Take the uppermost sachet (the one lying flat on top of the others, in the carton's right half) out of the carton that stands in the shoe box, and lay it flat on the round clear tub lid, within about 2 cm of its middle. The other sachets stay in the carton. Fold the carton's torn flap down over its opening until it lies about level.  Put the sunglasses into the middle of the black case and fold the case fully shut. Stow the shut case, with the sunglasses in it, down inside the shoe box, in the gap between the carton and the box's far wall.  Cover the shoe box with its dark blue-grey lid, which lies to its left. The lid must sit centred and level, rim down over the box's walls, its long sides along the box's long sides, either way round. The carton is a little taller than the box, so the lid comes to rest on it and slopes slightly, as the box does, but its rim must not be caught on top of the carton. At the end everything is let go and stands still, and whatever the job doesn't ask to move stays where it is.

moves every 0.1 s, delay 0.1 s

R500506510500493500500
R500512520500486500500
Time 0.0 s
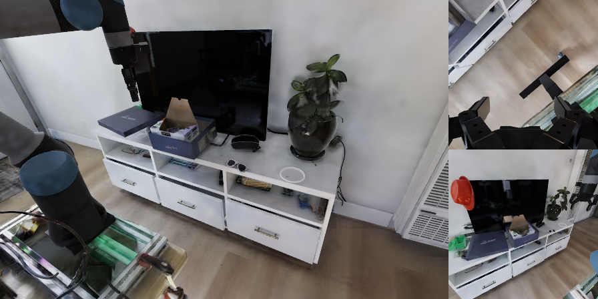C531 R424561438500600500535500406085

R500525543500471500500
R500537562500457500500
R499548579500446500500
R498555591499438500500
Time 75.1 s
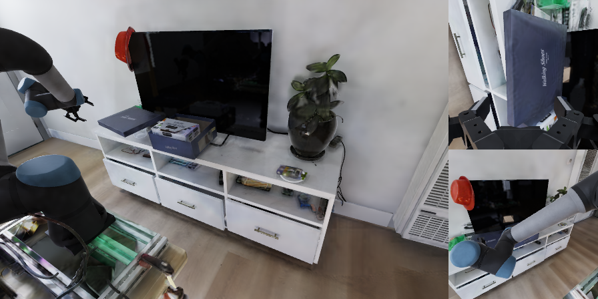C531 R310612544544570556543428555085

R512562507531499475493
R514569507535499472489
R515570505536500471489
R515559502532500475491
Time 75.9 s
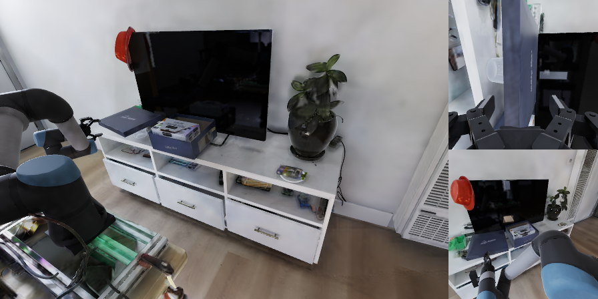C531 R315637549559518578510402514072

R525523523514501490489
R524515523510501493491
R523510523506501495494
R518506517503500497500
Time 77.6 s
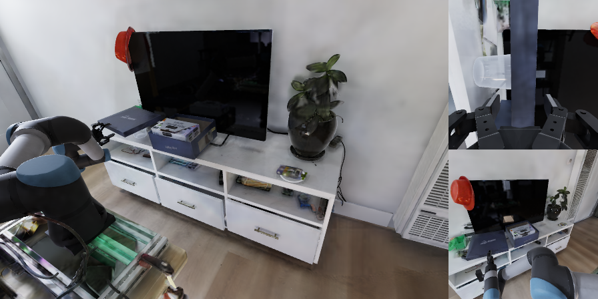C531 R323644558561500579500400501055

R500500500500500500460
R500500500500500500464
R499500500500500500472
R499500500500500500472
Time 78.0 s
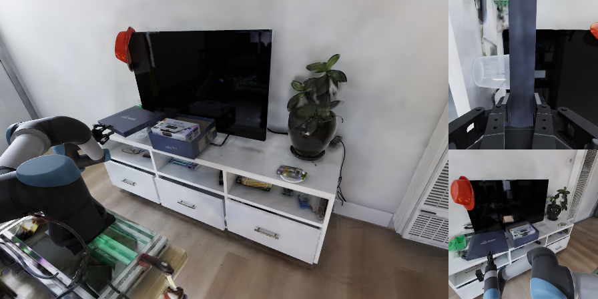C531 R323644558561500579500400501029

R500500500500500500472
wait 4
R499488498
R498476497
R497461496
R497448495
R502446493
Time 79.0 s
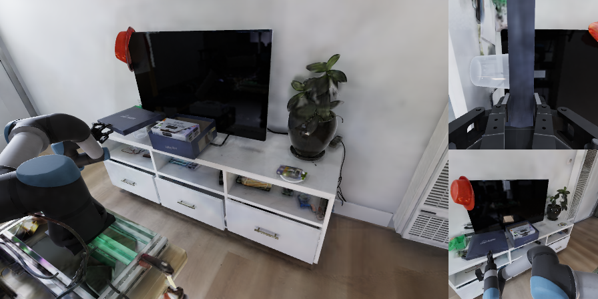C531 R323640557561501579500400501028

R509449492
R530462486501498500490
R551473482500497500490
R570483477500496500490
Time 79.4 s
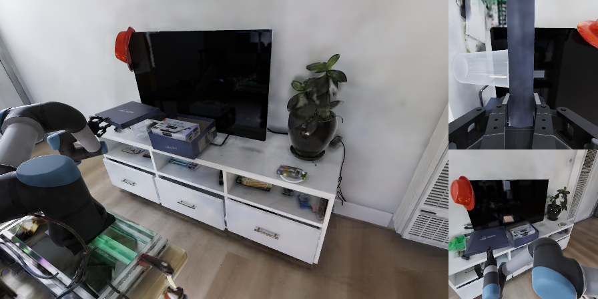C531 R326630555560501580500400501028

R583489474500496500490
R591493471499495500490
R595494470499495500490
R596495469499495500490
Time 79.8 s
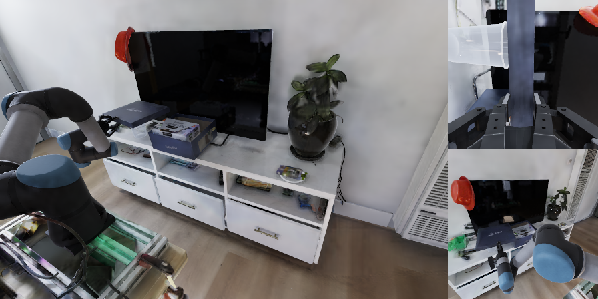C531 R344628550558501582499400502028

R597495469499495500490
R597495469500495500490
R597495469500494500490
R597495469500494500490
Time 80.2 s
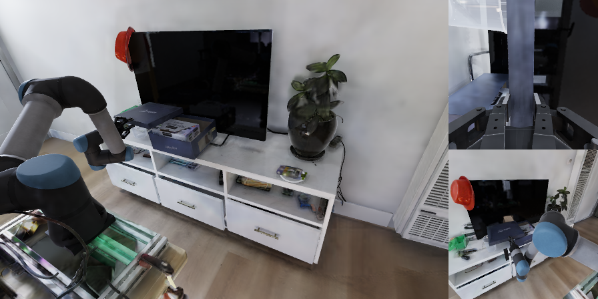C531 R368628543554503584499400504027

R597495469500494500490
R597495469499494500490
R597495469499495500490
R590495470499495500490
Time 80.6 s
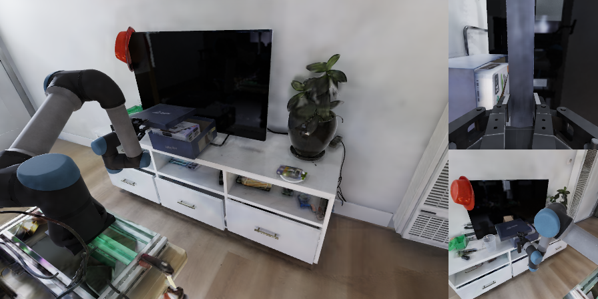C531 R391629536550504587499400505027

R583495472500496500490
R567495477500496500490
R554495482500497500490
R536495488
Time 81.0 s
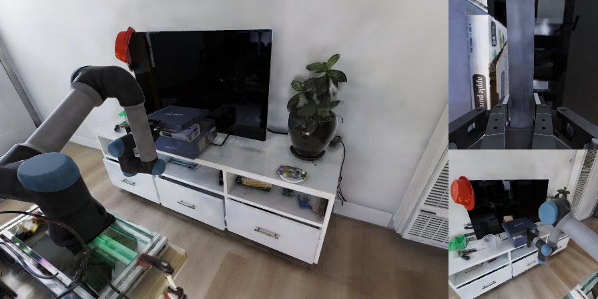C531 R411629529546505588499400506027

R522495493
R512495496
R506495498
R503495500
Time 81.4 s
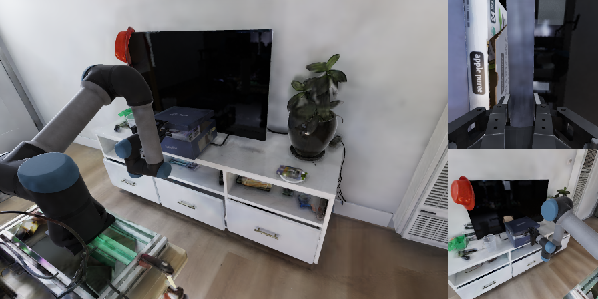C531 R418629527545506589499400507027

R500496500
R499497501
R498499501
R498500501
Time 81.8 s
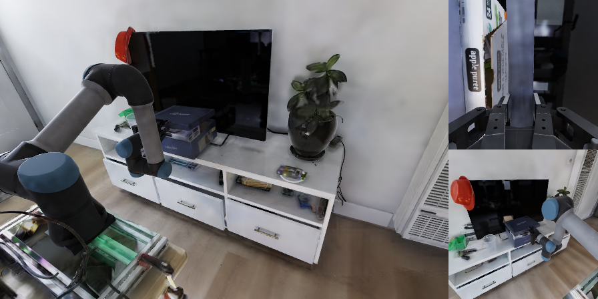C531 R419627527545505589499400506027

R498501501
R498501501
R498501501
R499502500
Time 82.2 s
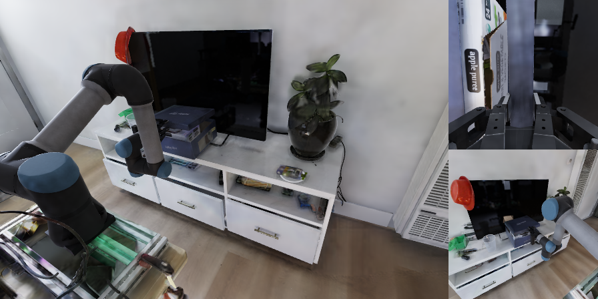C531 R419627527545504589499400506027

hold
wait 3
R502506503498499498490
R504511506495499497490
R505512506493499498490
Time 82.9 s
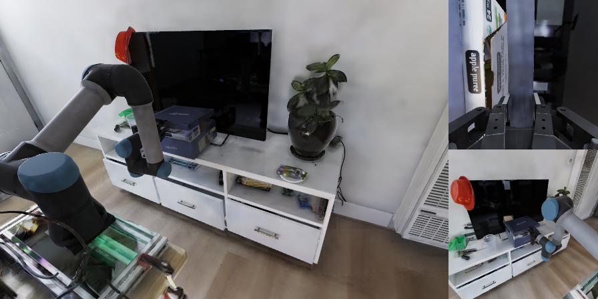C531 R418628527545505589499400506027

R505512505492500499490
R504510502493501500490
R503506499496502501490
R502504498498502500490
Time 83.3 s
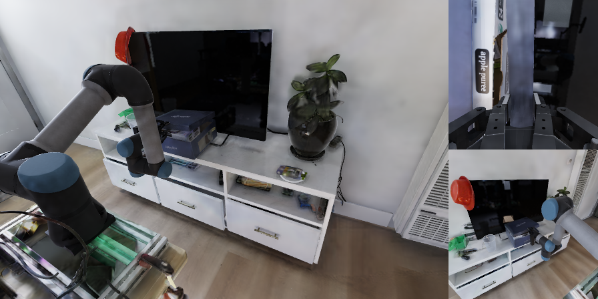C531 R419631529545510589497401512027

R502502497499502500490
R501505497501502501490
R500510496503501502490
R500514496504501504490
